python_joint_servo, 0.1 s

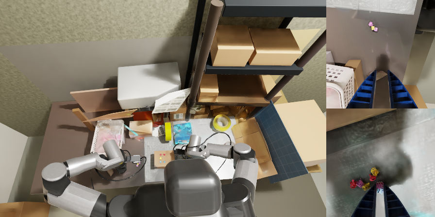R joints -54 -43 77 -94 124 -70 85, 300 -147 13, 0 0 -100, 96 -29 0, 11. L joints -77 90 -94 -130 -104 -60 -68, 256 284 170, 0 0 -100, -99 -11 0, 19. Camera 12 51 1300, 49 -3 -87, -7 -100 -1
right.servo_j([-0.946, -0.745, 1.343, -1.645, 2.169, -1.217, 1.485])
right.gripper.move(0.011)
left.servo_j([-1.340, 1.563, -1.640, -2.273, -1.809, -1.053, -1.189])
left.gripper.move(0.019)

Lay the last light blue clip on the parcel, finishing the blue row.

right.servo_j([-0.955, -0.760, 1.333, -1.683, 2.160, -1.242, 1.498])
right.gripper.move(0.001)
